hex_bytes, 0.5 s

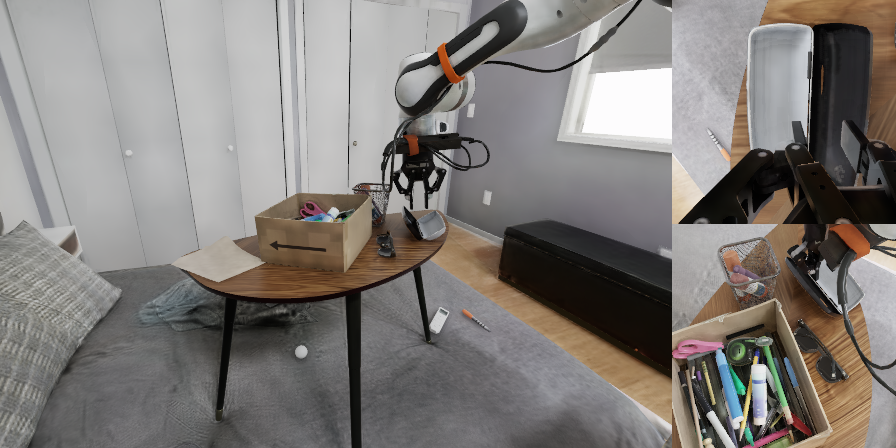R 207 222 842, 7 100 -1, -99 7 12, 34. Camera 298, -1 30 95, 100 3 0

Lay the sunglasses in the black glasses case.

8FF8635EF798800811897
